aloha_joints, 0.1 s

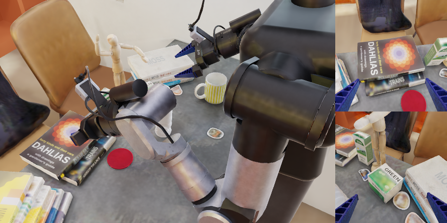R joints 9 -42 11 -136 -29 41 -87, 389 -168 179, 78 42 -46, 50 -86 6, 103. L joints -7 9 7 -138 14 84 91, 436 222 213, 80 -11 -59, -13 -99 1, 103. Camera -58 618 838, 38 -61 -70, -85 -53 0
[-0.127, 0.149, 0.125, -2.406, 0.243, 1.462, 1.595, 1.00, 0.160, -0.735, 0.192, -2.374, -0.509, 0.722, -1.514, 1.00]

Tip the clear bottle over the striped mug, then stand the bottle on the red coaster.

[-0.127, 0.149, 0.125, -2.406, 0.243, 1.462, 1.595, 1.00, 0.102, -0.873, 0.258, -2.350, -0.652, 0.722, -1.583, 1.00]
